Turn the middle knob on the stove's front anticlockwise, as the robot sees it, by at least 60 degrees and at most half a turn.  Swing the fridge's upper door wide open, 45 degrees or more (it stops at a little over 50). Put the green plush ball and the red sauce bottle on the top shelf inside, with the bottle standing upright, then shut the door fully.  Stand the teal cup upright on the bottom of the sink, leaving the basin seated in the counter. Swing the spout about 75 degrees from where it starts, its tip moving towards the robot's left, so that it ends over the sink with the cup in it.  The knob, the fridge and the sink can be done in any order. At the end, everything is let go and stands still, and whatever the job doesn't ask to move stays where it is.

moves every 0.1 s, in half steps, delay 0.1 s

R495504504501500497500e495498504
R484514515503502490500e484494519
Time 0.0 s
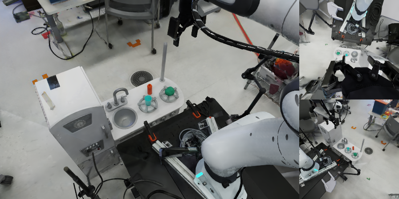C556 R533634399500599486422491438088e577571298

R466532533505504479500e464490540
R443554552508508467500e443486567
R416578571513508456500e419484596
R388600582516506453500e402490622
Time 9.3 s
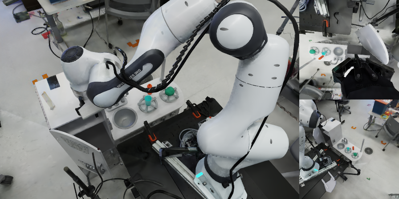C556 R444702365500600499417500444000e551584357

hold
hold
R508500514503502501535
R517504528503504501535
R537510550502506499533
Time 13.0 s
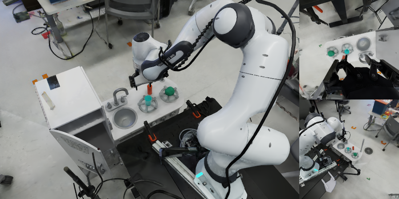C556 R494742432500600499404500473072e571604380

R519570555502508499500
R512556542
R510564541
R507570540501506502500
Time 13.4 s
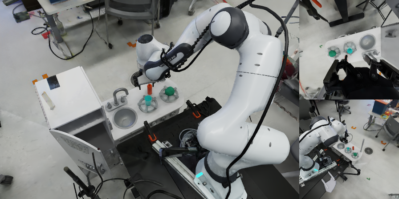C556 R498750438501600499403500476072e571611384

R509580546501506502500
R505566535
R500574534500504500500
R497576531
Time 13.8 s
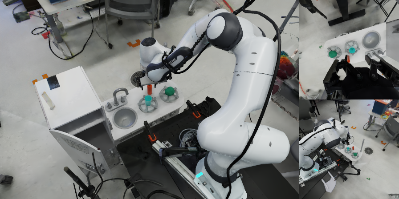C556 R501759443500600499402500479072e571618388

R497578531502502499500
R495566526
R493560520
R492552518502502499500
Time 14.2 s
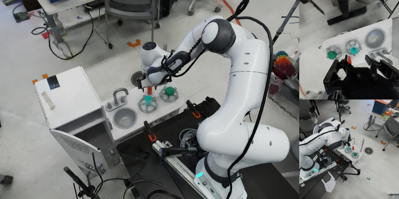C556 R502768447500600499402500480072e569626391

R491546516
R492540514
R492534512
R493528509
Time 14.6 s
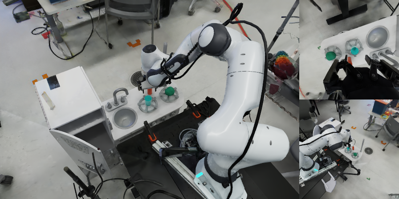C556 R502774448500600499402500481072e568630392

R493524509
R495524508
R495526508
R494524507
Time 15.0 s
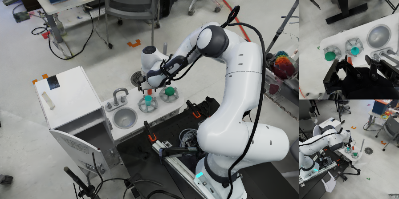C556 R502776449500600499402500481072e568633393

R493520505
R493514503
R494510502
R494508500
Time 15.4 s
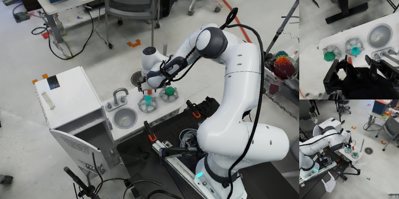C556 R502778450500600499402500481072e567635393

R496506500
R496506500
hold
hold
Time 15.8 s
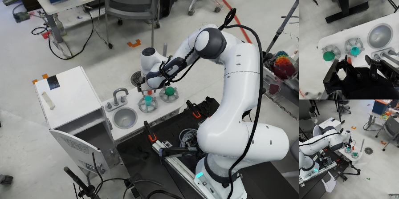C556 R501779450501600499402500480072e567635393

hold
hold
hold
hold
R500514500
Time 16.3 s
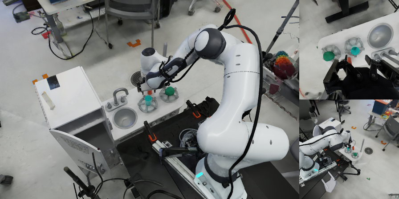C556 R501779450501600500402501480072e566636393

R500528500
R498558501
R495582504
R493576505
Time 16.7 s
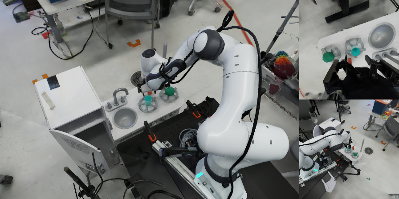C556 R502783450501600500402501481072e566638394

R490580506
R489580511
R492570512
R492560512
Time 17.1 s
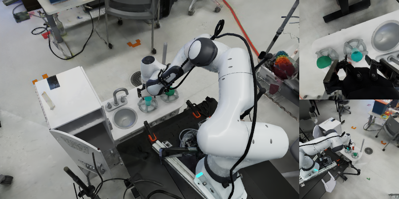C556 R501795450501600499402501481072e563648394

R494546511
R495534510
R497520510
R498510507
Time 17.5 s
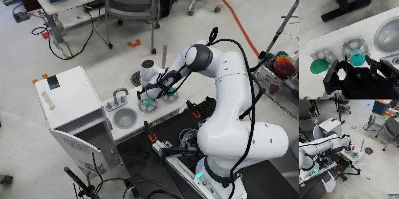C556 R501801450501600499402501482072e561654394

R498504507501498502460
R500502504501498502460
R499502503500498500460
R501502502500498500460
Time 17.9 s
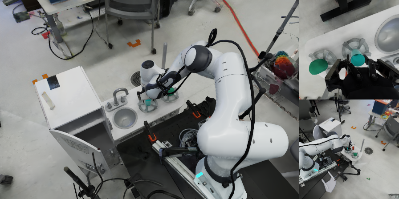C556 R501802451501600500402501483049e561655394

R500502500500498500460
R500502500498498501460
R500502500498498501460
R500502500498498501460
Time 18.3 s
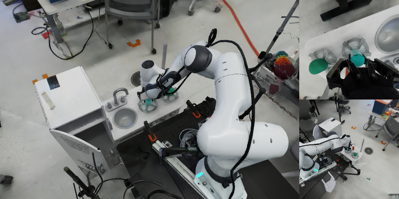C556 R500802451501600500402501482047e561655394

hold
hold
hold
hold
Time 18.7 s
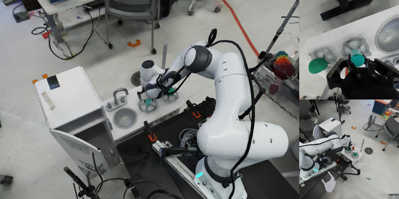C556 R500802451500600500402500481047e561655394

R500492496
R500482496
R500460496
R500438496
R502424495
R508414493
R511426489
R515442483
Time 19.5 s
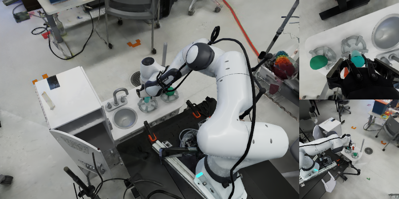C556 R498795454498600501402498482046e562652394

R517460478
R517470476
R515472479
R514472482
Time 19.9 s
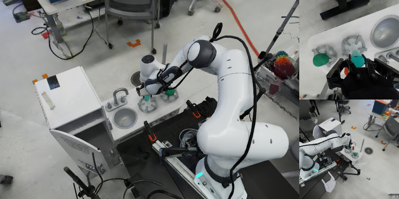C556 R499793453498600501402499481046e563649394

R513474484
R509480486
R503490486
R500498489
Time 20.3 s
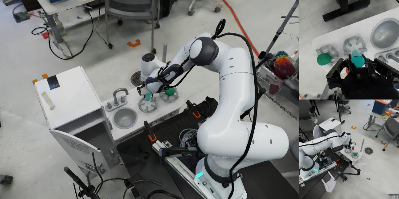C556 R501790452500600500402500481046e564646394

R498504494
R498506501
R498504505
R498504507
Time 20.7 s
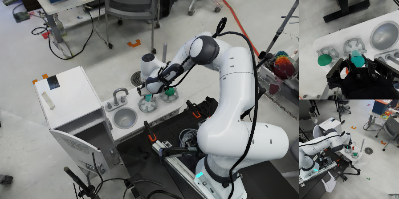C556 R501789450501600499402500481046e564644394

R498504507
R498504505
R496504506
R496504506
R496504506
R496504506
R497504503
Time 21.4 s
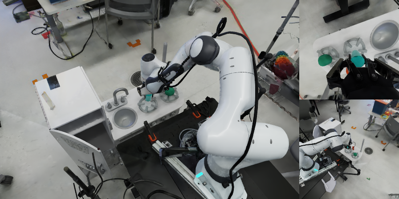C556 R501789450500600499402500481046e564644394

R497506503
R496506501
R496506501
R496504501
R496502501
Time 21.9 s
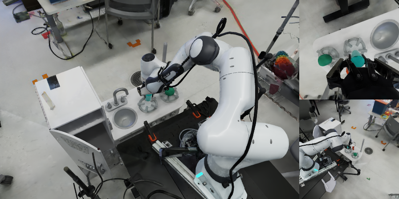C556 R501790451500600499402500482046e564645394

hold
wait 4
R487502490
R472504479
R449508462
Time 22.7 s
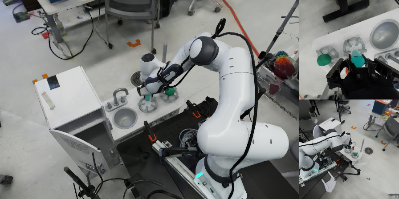C556 R499790450500600499402500481046e562645394

R431510450
R425512446
R424512442
R424512444
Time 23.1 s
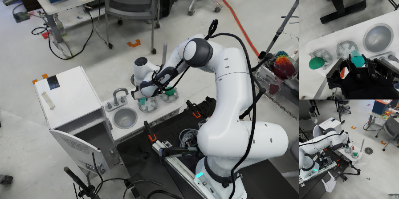C556 R490792444501600498402500481046e557646394

R427512445
R446510461
R445518464
R442524467
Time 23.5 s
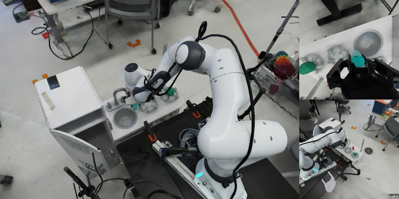C556 R479793435501600498402500480046e550648393

R432532464
R444528472
R444542477
R447554480
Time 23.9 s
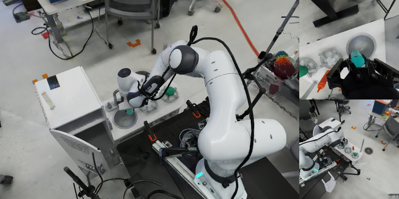C556 R469797428501600498402500480046e543652391

R459554488
R469570493
R480578499
R490568506
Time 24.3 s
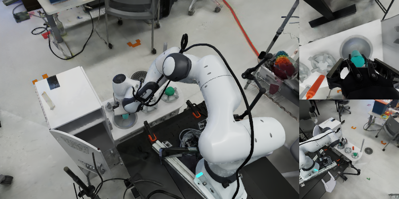C556 R463805425501600498402500480046e538659389

R493566509
R495560510e474552478
R496554512e472546479
R495546510
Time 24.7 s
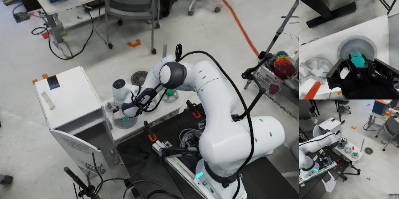C556 R463814425501600499402501482046e536667386

R493538509
R492530507
R495528508
R497526508
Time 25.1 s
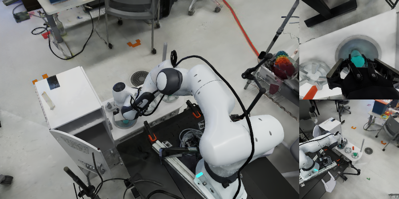C556 R463819425502600499402501482046e533671384

R496520506e482514486
R495520504e480512486
R495520504
R497520503
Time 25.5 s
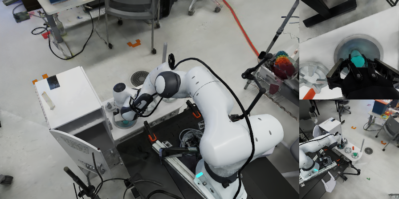C556 R462820425501600499402501482046e532673383

R501518504
R501518504
R501518504
R501518504
R501518504
R501518504
R501518504
R501518504
R501518504503498503517
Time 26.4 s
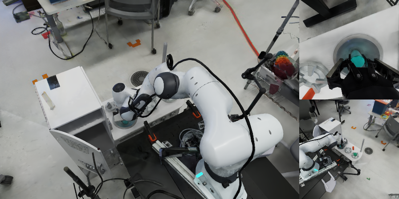C556 R462820425502600499402501482046e531673382

R501518504503498503517
R501518504503498503517
R503518501501498504512
R503514501
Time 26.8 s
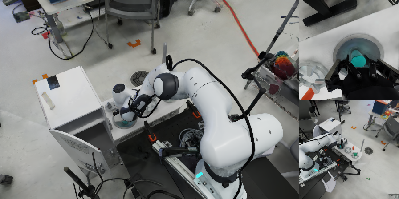C556 R462822426501600500402501481063e531674382

R501506502
hold
R498496501
R498496501
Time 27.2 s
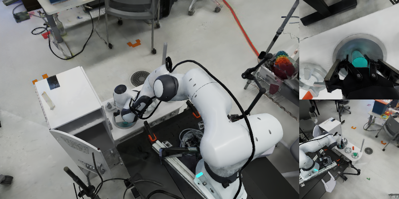C556 R462823426500600500402500481063e531675382

hold
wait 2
R501480497
R501464497
R504422499
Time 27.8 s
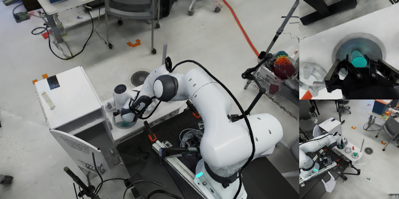C556 R462822426499600500402499481063e531673382

R507384495
R530352501500508496524
R558334505503514490524e527310537
R563372497501512491522
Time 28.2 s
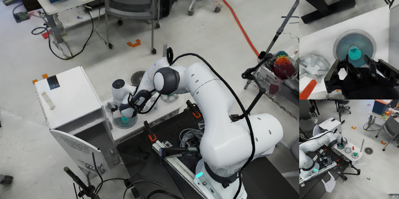C556 R460808430498600502402499482075e531662385

R591382503504516488512
R610392507506522487500
R618412516508528486500
R616426523509528486500
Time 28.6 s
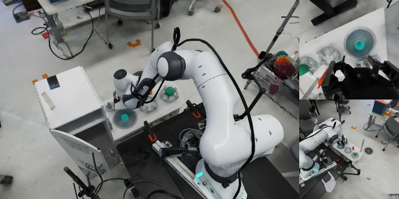C556 R471794435504600506401504491087e534646387

R610440524511528485500
R582458511509522490500
R576466513509522490500
R577470517511522489500
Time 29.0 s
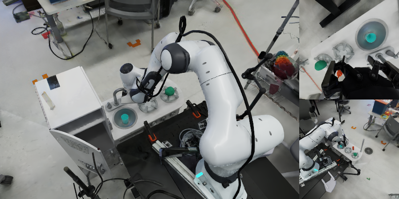C556 R483789441510599509401510502087e537638388

R586470529513524489500
R573472521511518489500
R573472523513520489500
R576470524513522489500
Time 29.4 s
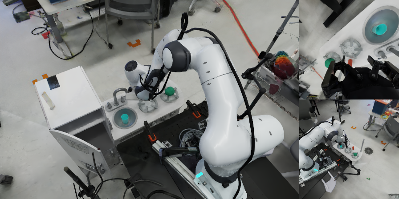C556 R493787447515598512402514513087e538635388

R584470529514524486500
R570472520512518487500
R573472521512520487500
R578472523511522485500
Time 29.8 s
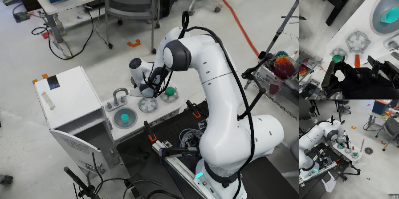C556 R504784454521596516405517525087e539633388

R588470528513524484500
R574474520511520485500
R575482522511520485500
R576490524512522482500
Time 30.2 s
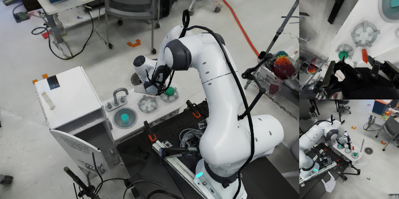C556 R514782460527595518409519536087e540632388

R579496527512524482500
R564498522511520485500
R553510520510516487500
R544520513508514488500
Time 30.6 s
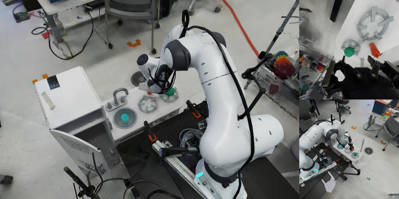C556 R523781463533592519413522545087e540632388

R539526511508512488500
R533528508506512489500
R527526509506510489500
R523522508505508492500
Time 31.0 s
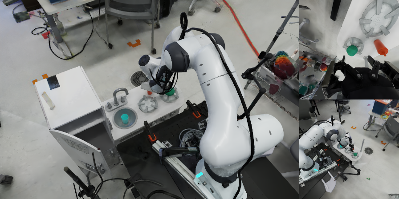C556 R528783465537591520416523550087e540634388

R520520507505506492500
R521520505505506492500
R523520504505506492500
R522520502503506492500
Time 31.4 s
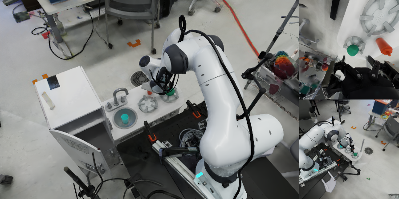C556 R530785467538590520418523552087e540637389

R518518502503506492500
R515514501503504492500
R512510498502504493500
R509508496502502493500
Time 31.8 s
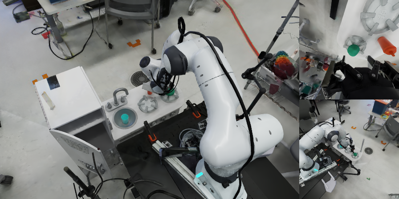C556 R531787468539590520419523554087e540639389

R509508496502502493500
R509508495502502495500
R507508495
R505506496
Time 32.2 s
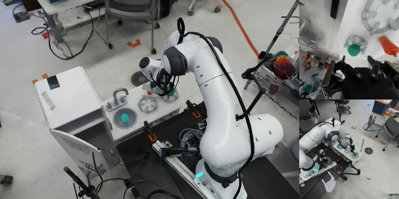C556 R532787467541589521420525555087e539639389

hold
hold
hold
hold
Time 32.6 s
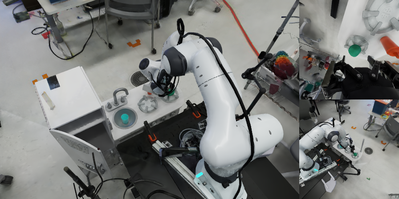C556 R532788467542588521420525555087e539640389

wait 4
R507512502
R513524506
R523552510
R531574518
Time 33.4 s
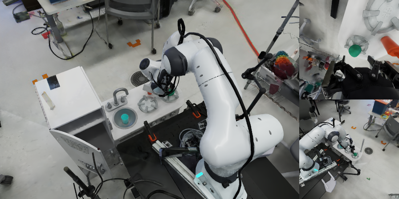C556 R534790467542588521421525555087e540642389

R524568518
R523570521
R520566524
R515558526501494502500
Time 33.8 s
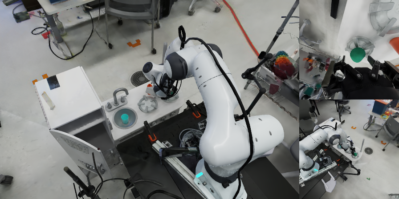C556 R539799468543588519422526557087e542650391

R512550525501494502500
R507538523501492502500
R504530520501492502500
R498520516501492502500
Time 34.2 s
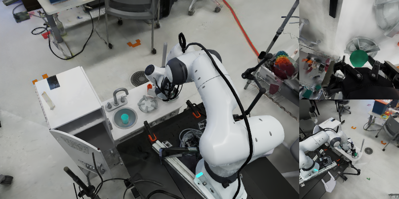C556 R541805469544588519422526557087e544656391

R497514514501494502500
R496508512501494502460
R497506510499494503460
R497504508499494503460
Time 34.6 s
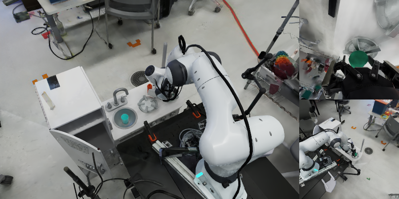C556 R541806470543588520422526557080e544658391

R498506507499494503460
R498506505499494503460
R503506501498496501460
R502506499500498500460
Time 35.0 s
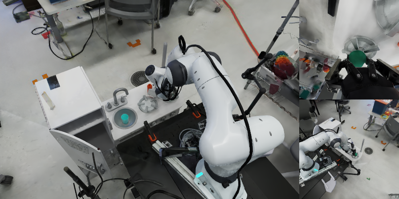C556 R540805471543588521421525555059e544658391

R502506499500500500460
R501506497
R501506497
R501506497
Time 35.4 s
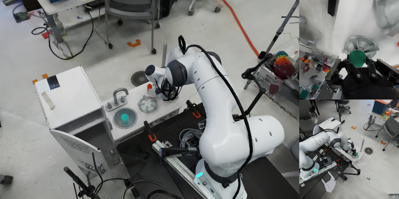C556 R540805471542588521420525555059e544658391

R501506497
R501496497
R501486497
R501466497
R501444497
R500428496
